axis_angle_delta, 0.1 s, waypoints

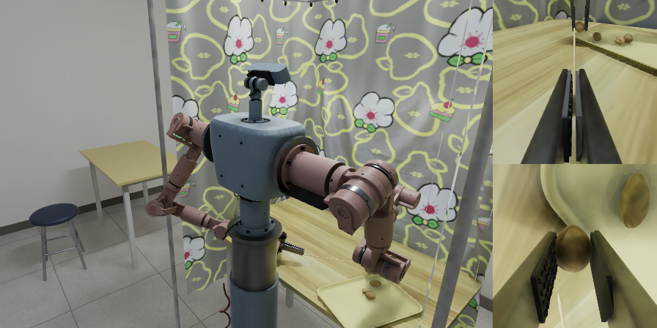R 406 -210 48, -6 8 -99, -83 -56 1, 22. L 264 17 58, 56 -80 -20, -82 -57 0, 1. Camera -629 -745 834, 59 74 -33, 78 -62 0

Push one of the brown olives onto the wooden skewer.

right position: 0.2 0.5 0.3; rotation: -0.71 -0.67 -0.22 0.5; gripper: 1.9
left position: 0.1 -0.4 0.3; rotation: -0.50 -0.31 0.81 0.5; gripper: 0.0
